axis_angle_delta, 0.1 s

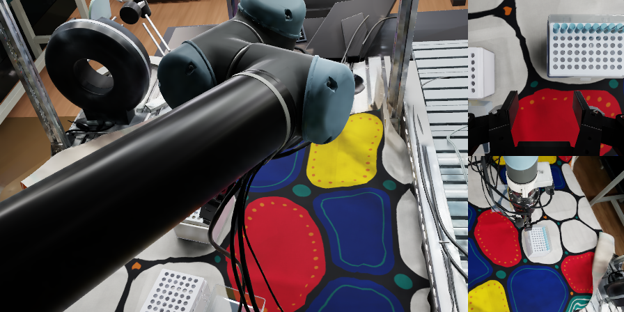R 545 -55 121, 6 33 -94, 98 -19 -1, 63. Camera -1 -248 738, 72 20 -66, 14 -98 -13

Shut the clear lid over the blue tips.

position: 0.2 0.6 2.7; rotation: -0.99 0.15 0.00 9.4; gripper: 8.8
